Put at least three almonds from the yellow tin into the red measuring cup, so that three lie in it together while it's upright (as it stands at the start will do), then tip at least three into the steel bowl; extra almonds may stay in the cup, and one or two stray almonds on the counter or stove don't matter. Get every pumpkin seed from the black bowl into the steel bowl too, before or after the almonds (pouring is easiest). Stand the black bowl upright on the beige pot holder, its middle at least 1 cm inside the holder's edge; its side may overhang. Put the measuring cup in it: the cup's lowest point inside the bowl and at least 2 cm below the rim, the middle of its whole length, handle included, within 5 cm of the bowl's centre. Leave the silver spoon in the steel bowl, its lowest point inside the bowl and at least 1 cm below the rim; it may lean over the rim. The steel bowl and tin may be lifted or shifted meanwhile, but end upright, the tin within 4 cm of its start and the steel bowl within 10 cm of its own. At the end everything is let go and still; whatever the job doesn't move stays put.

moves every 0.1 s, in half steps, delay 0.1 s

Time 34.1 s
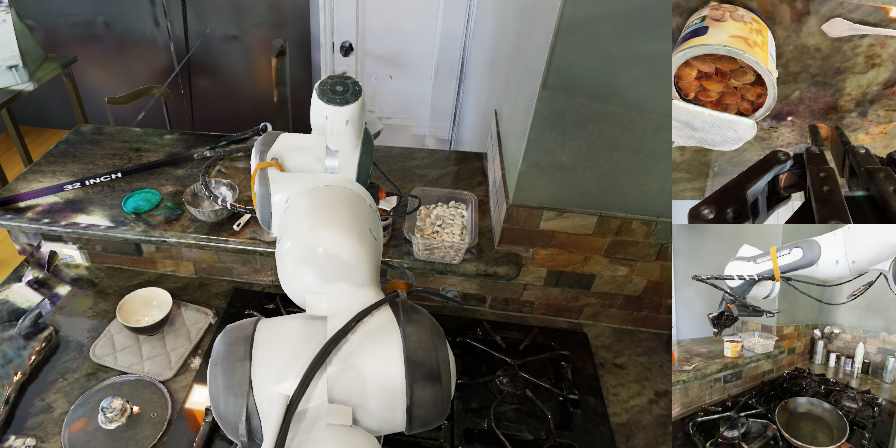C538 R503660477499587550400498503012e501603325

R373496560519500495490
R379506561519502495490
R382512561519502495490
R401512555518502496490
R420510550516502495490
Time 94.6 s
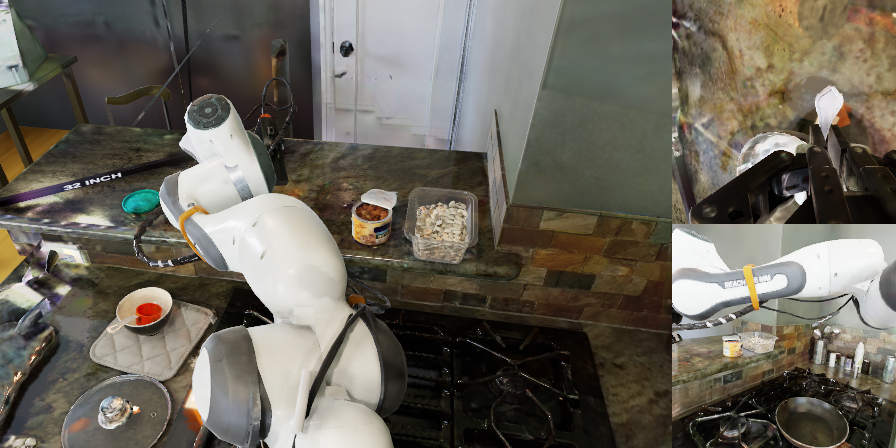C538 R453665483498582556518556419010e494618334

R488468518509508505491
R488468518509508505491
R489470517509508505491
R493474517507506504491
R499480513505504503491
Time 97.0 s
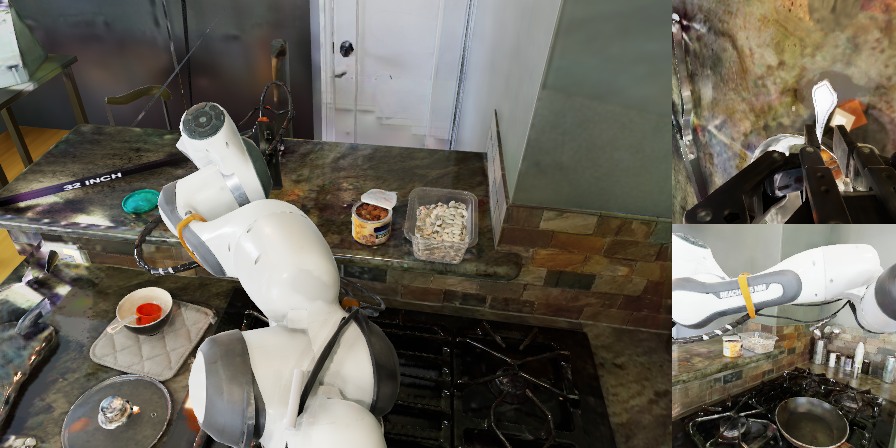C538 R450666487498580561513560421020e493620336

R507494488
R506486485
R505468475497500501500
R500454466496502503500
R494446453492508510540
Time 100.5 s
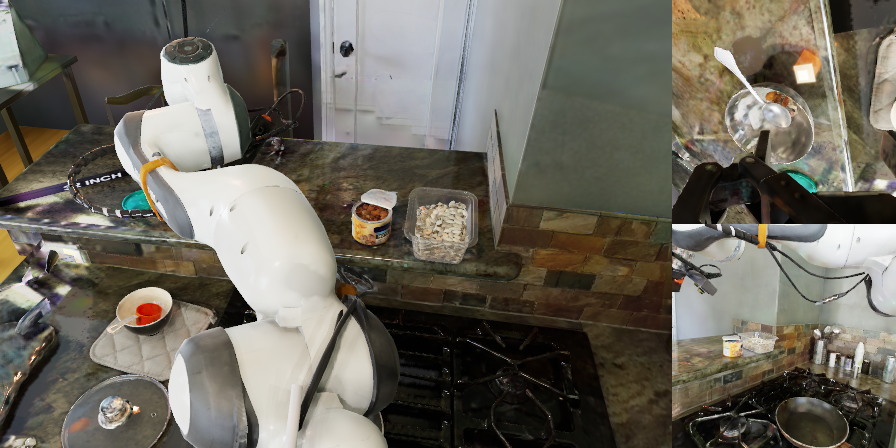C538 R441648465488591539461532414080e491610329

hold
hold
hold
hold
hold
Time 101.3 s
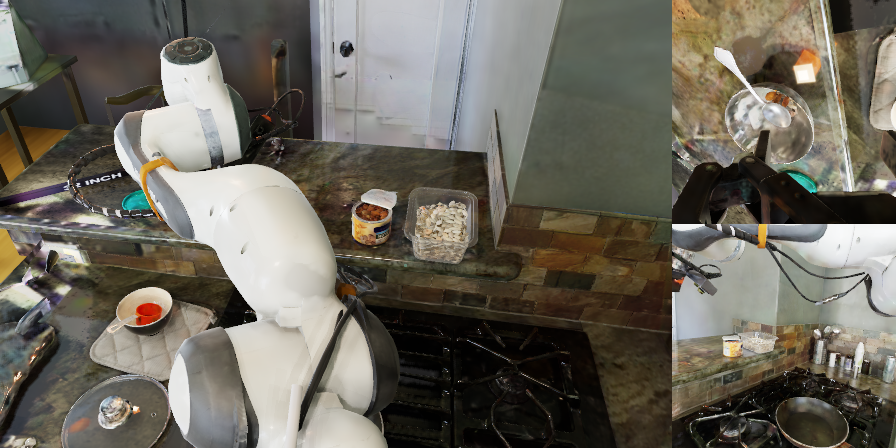C538 R441649465488591539461532414080e491610329

done
